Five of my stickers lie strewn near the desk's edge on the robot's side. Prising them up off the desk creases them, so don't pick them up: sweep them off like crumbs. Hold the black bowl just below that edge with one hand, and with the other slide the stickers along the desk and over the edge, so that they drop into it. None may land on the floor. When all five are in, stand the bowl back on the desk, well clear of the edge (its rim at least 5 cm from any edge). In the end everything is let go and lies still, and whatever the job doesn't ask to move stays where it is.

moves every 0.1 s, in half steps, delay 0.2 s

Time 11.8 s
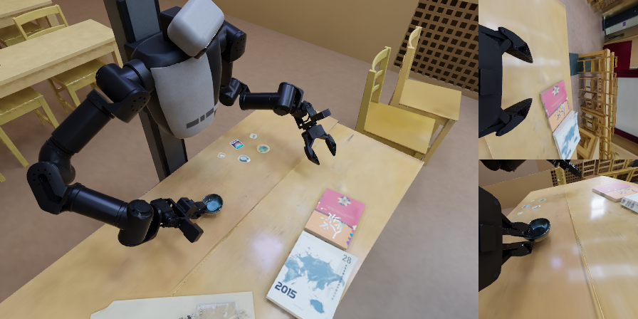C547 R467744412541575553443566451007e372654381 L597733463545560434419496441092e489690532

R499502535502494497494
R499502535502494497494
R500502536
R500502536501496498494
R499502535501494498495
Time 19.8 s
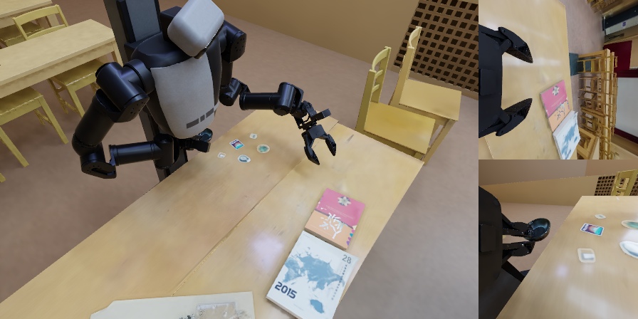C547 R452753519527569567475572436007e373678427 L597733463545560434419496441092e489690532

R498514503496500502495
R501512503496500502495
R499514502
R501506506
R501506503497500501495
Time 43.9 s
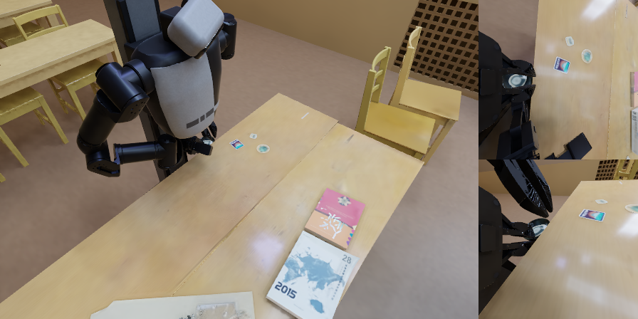C547 R454762517526575561471566430007e375679431 L469745517538588471440500420020e450617585

L510490495
L509490494
L508490495
L507492497
L506496499
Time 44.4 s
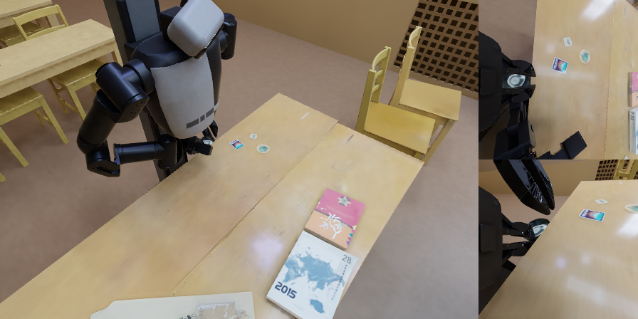C547 R454762517526575561471566430007e375679431 L470744516538588471440500420020e450616585

L506498499
L506498499
L504498498
L504498498
hold
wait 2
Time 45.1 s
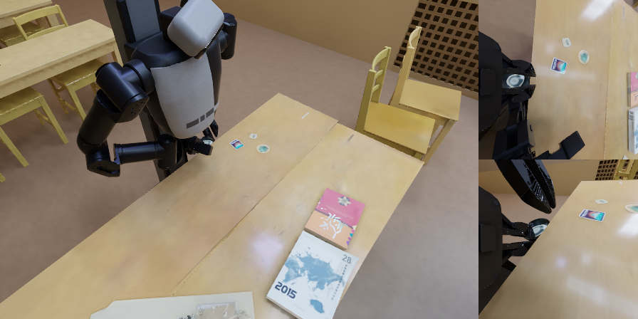C547 R454762517526575561471566430007e375679431 L470743516538588471440500420020e450616585

hold
L513504501e498502499
L550514504499498497500e493510496
L597524508498494492500e485522490
L643526514497492486500e478534486
L667516522495490485500e476538482
L677500529494488484500e474538481
L667484532491488485500e477536480
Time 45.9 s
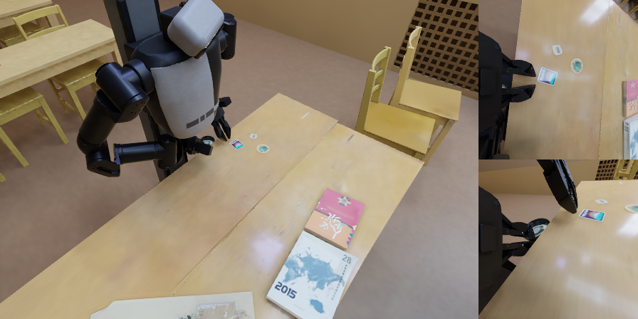C547 R454762517526575561471566430007e375679431 L495748519544585471444501417020e447621583

L645472534492490487500e480532483
L611470531495492490500e484524485
L571476520497494491500e490516489
L529488507e494506494
L506498502
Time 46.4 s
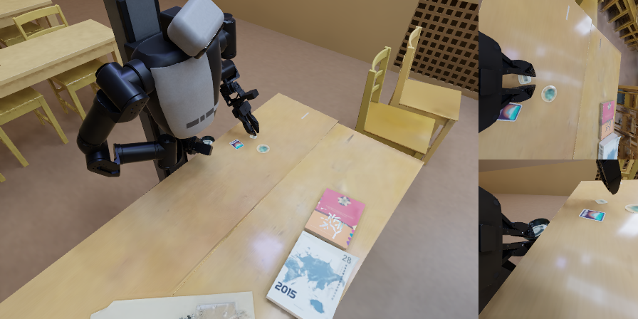C547 R454762517526575561471566430007e375679431 L524744525553579469450500414020e443628579

hold
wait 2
R508500510 L499504497
R514498519 L498508499
R518498524 L497510498499502502500e536496526
R514502516 L497508498e544492531
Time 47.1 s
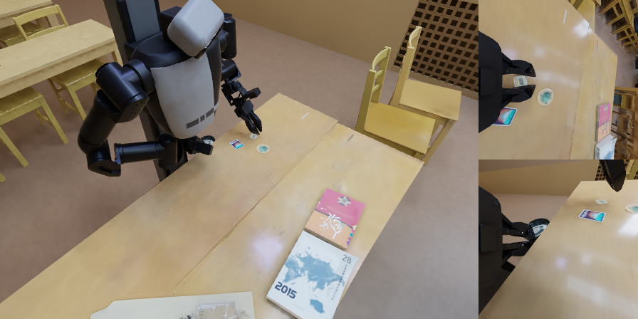C547 R455762518526575561471566431007e376680432 L526743526554578470451500413020e443629579

R512502515 L494510498
R514502519 L493512500
R519500522 L497512501e523502512
R514500519 L498508499e528500516
R512502518 L494510498
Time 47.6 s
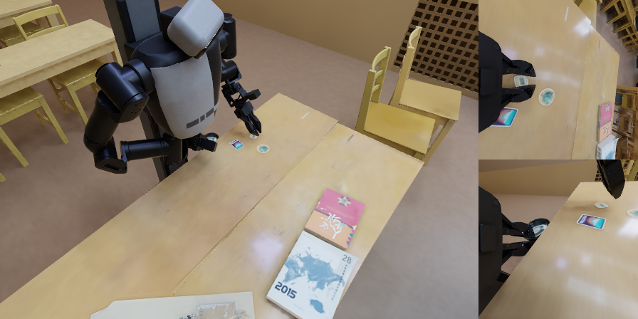C547 R459761523526575561471566431007e380682436 L526745526554578469450500413020e448629582

R516502520 L493512500
R519500522 L496512500502502501500
R514500519e523510501 L498508499
R514502519e524510499 L498508499
R514502519 L497510501e515504507
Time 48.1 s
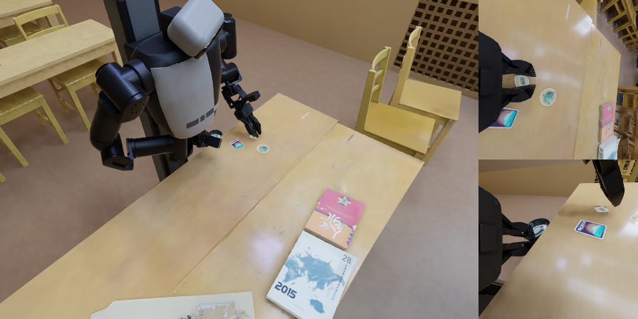C547 R463761529526575561471566431007e384683441 L525748525553579469450500414020e451630584

R517500521 L496510500e516504508
R514500519 L497510498
R514502519 L497508498
R516502520e527508503 L498506499
R516500520e529510500 L500506500
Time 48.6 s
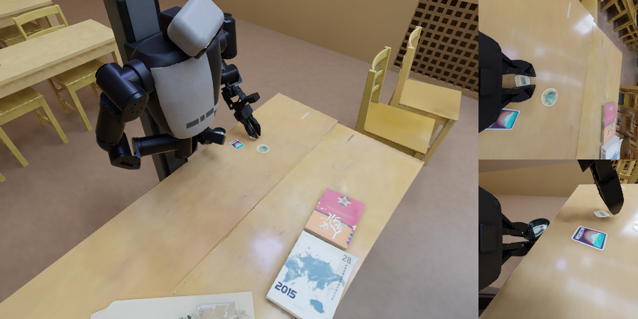C547 R468761533526575561471566431007e389685443 L525750525553579469449500414020e453631585

R514502516 L500506500
R508502510
R508502510
R508502513 L499502497
R510500514e522506495 L499504497
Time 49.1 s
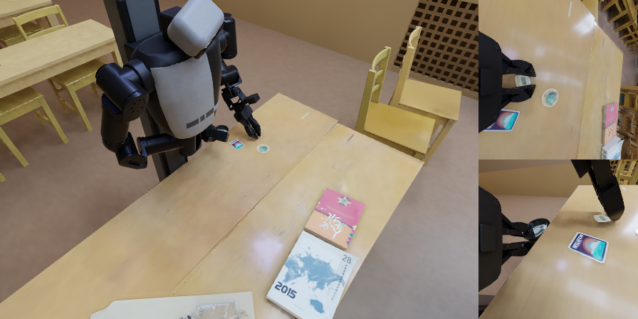C547 R471761538526575561471566431007e394686444 L525751526553579469449500414020e453632585

R510500511e523508491 L500504500
R506504509 L500504500
R506502509 L497504501
R506502509 L497506501
R502502504 L496506502
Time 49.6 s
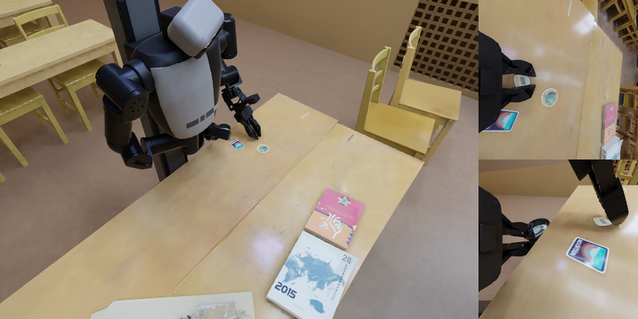C547 R474761541526575561471566431007e398687444 L525751525553578469449500414020e453632585

R502502504e514506490 L496506502
R504502505e518506488 L495506504
R502504504 L495506504
R502504504 L495506504
R505502508 L495506504
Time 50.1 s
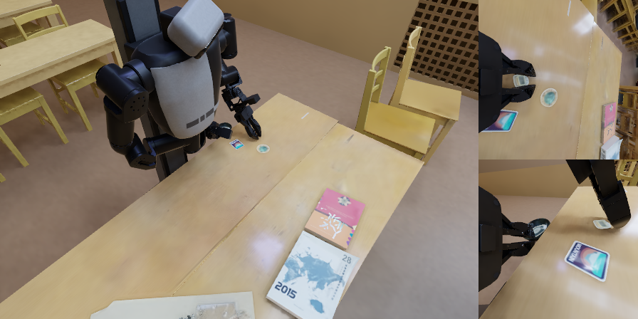C547 R475761542526575561471566431007e401688444 L526751525554578468449500414020e453632584

R505502508 L495506504
R506500506e516504494 L495506504
R504502505e517504492 L495506504
R504504505 L495506504
R504502505 L495506504
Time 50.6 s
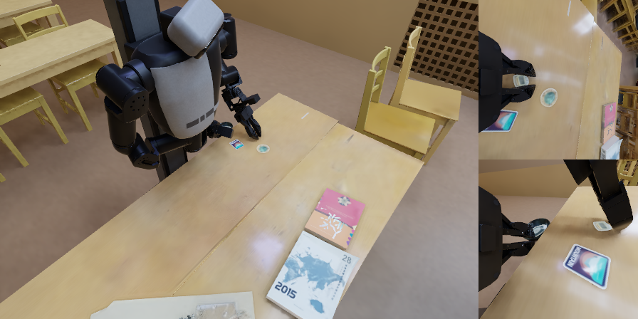C547 R477761544526575561471566431007e403688444 L526751525554578468449500414020e453632584

R504500505 L495506504
L495506504
L495506504
L495506504
L495506504
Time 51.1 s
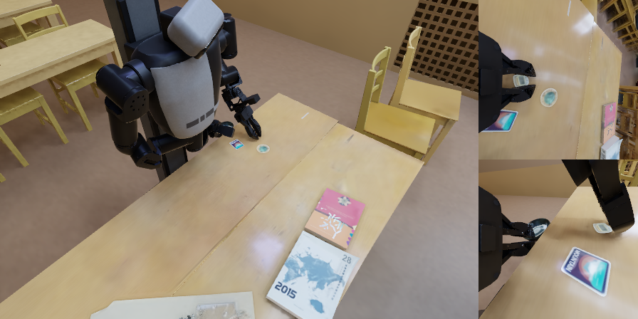C547 R478761545526575561471566431007e405689445 L526751525554578468449500414020e453632584

L495506504
L495506504
L495506504
L495506504
L495506504
L495506504
L495506504
L495506504
L495506504
L476504515502498504500
L455504528503496507500
L445504533505496508500
L446504532505498508500
L448504528505500508500
L450504530505500508500e503468507
L450504530505500508500e507468507
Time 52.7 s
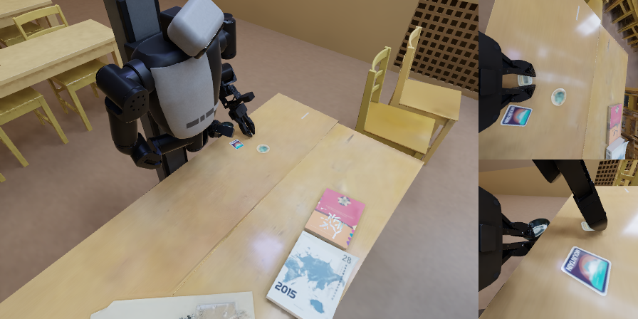C547 R477761545526575561471566431007e405689445 L517751530551581471451500413020e450626584

L447504530505500508500
L449504531505500508500
L450504530505500508500
L453502529505500508500
L454502527505498508500
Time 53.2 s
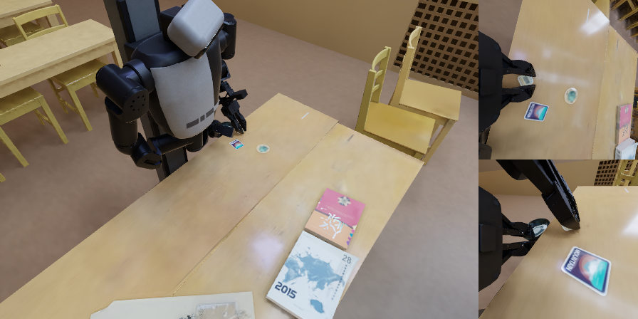C547 R477761545526575561471566431007e405689445 L506751536547584473450500413020e450620585

L458504525503498507500
L461502523503500507500e508484505
L459502523506500506500e513482506
L459502523506500506500
L457502522
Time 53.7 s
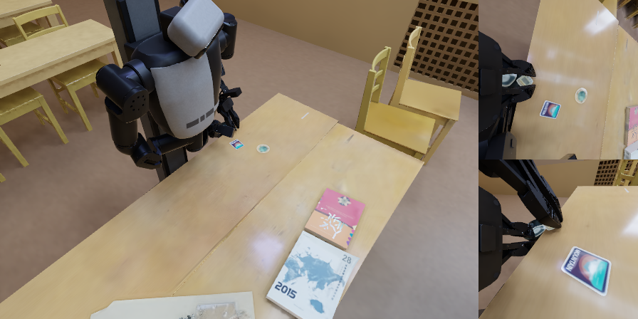C547 R477761545526575561471566431007e405689445 L497751542543587475451500413020e449615585

L460502524
L481484511
L501466498
L520458487e523462508
L523460486e525466509
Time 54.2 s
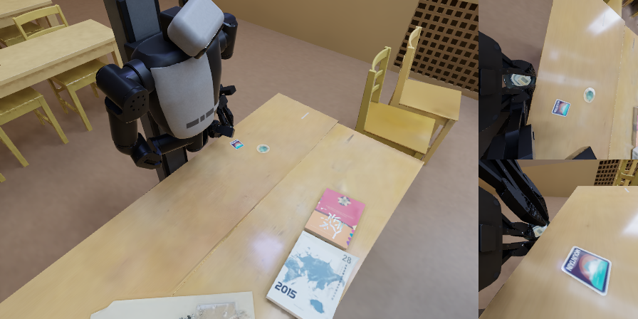C547 R477761545526575561471566430007e405689445 L490749545541588477451500413020e450610584

L515478491
L507492497
hold
hold
L509502489498502499500e502508501
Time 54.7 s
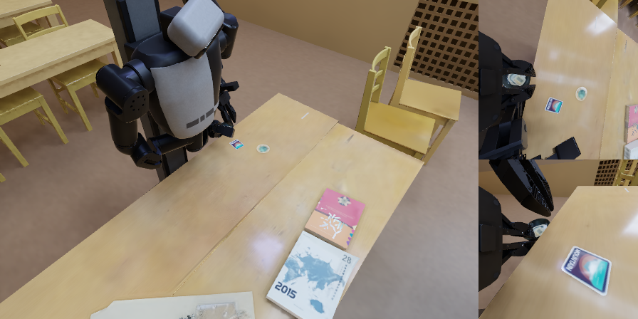C547 R477761545526575561471566430007e405689445 L493743543541588477450500413020e453607586

L534512458493508496500e498532503
L570520417487514491500e493568503
L607518383482518484500e493596500
L629508367481522478500e497614493
L639496363482522476500e504622486
L639484373485518476500e512618482
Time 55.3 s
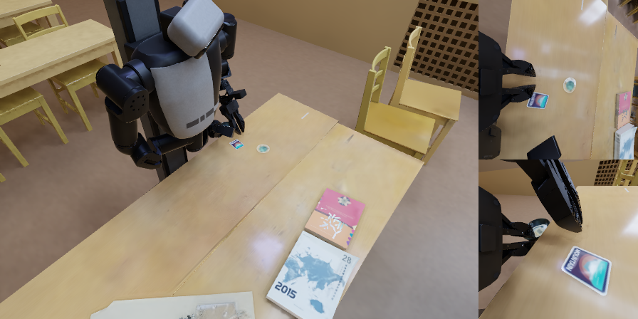C547 R477761545526575561471566430007e405689445 L507748526543583465441497420020e453619586

L627474389488514478500e519606479
L602470416490512482500e519582479
L565476447493506488500e513550484
L530488479e505522492
L509496494
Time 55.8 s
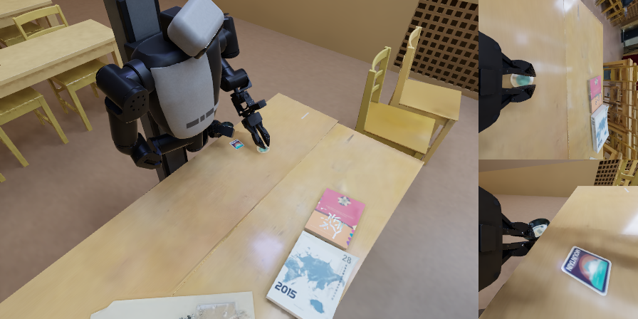C547 R477761545526575561471566430007e405689445 L535744500549571450429500430020e455644582

hold
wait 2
R500502500 L500512500
R500504500 L500524500
R500506500 L498520499
R500504500 L499520497
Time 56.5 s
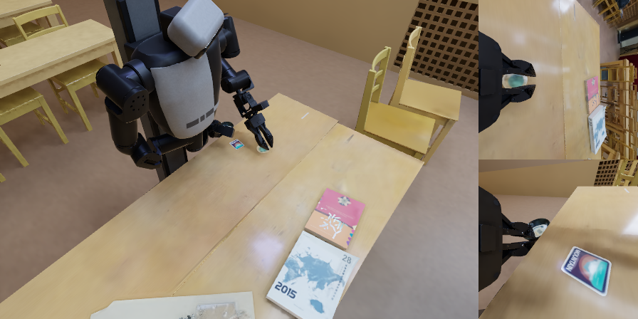C547 R478761545526575561471566431007e405689444 L537746499550570450429500429020e456647581

L499524497
Re512504489 L499518497e513508501
Re513504487 L499510497e512504503
R498506496 L499506497
R495506497 L498506499
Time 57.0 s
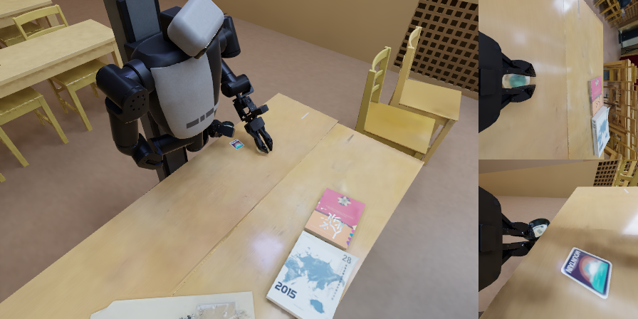C547 R478761546526575561471566431007e406689444 L537750499550570450429500429020e458650580

R497504498 L501504498
L500504500
L496504502
L485504512502502501500
Re512504489 L478504519502502504500
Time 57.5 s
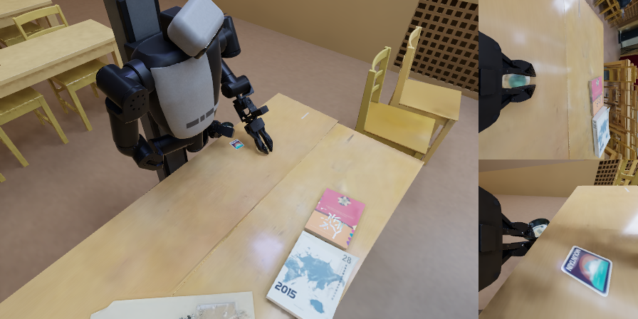C547 R478762545526575561471566431007e407689443 L537751499550570450429500429020e458650580

Re513504487 L475504524504502505500
L474504526505500503500
L472504525505500503500
L477504521
L479504522504500505500
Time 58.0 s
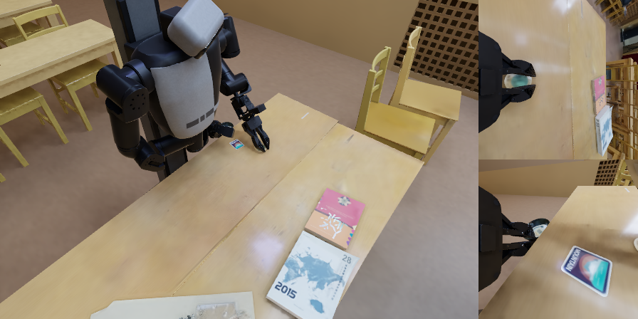C547 R478762545526575561471566430007e408690442 L533751503549572450429500430020e457646581

L478504524504500505500
L475504524
L474504526504500505500
Re511502490 L474504526504500505500
Re511502490 L481504519
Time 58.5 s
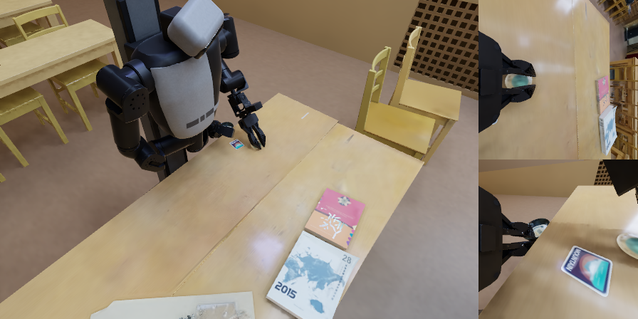C547 R478762545526575561471566431007e408690441 L528751508547574452429500430020e455641583

L480504520503500502500
L478504524505500503500e503478509
L474504526504500505500e503476509
L472504525504502505500
L474504526
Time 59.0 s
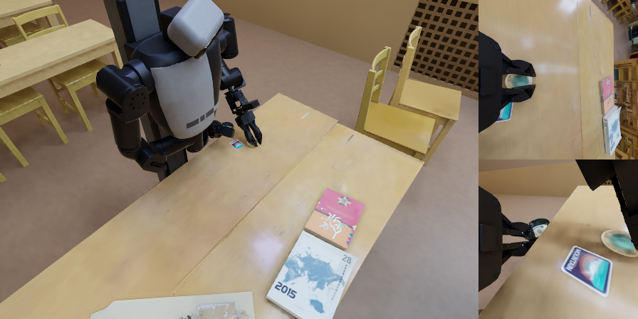C547 R477762545526575561471566430007e409690440 L523751513545576454429500430020e454636584

L479504522503500502500
L479504522505500503500
L476504525504500505500
L473504528504500505500
Re510502492 L473504528504500505500
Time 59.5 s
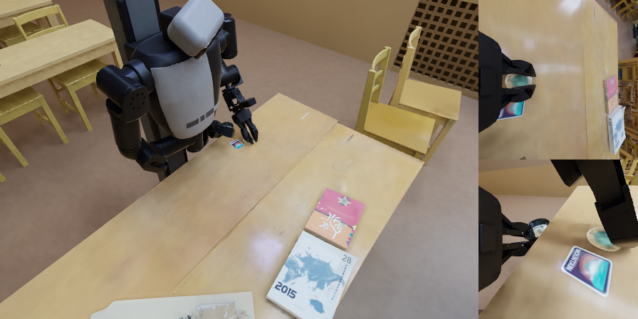C547 R478762545526575561471566431007e410690440 L519751517544578455428500430020e453632584

Re510502492 L474504526505500503500
L481504521
L480504520502498504500
L475504524504500505500
L473504528504500505500e506478506
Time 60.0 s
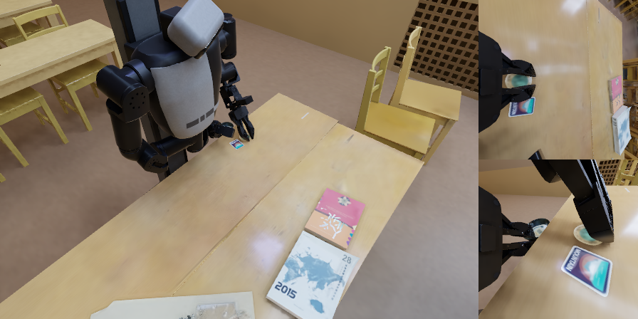C547 R477762545526575561471566430007e411690439 L514751522542580457429500430020e452627585

L473504528e507478507
L474504526505500503500
L477504521504500505500
L477504521504500505500
L474504526504500505500
